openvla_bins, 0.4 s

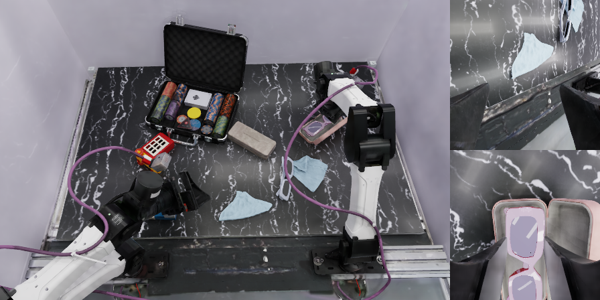R 371 -119 1131, 50 16 85, 58 67 -46, 45. L -86 133 888, 58 -22 78, 74 -24 -62, 86. Camera 965, -2 -50 -86

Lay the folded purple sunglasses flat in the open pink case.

128 128 128 128 128 128 97 128 128 128 128 128 128 255
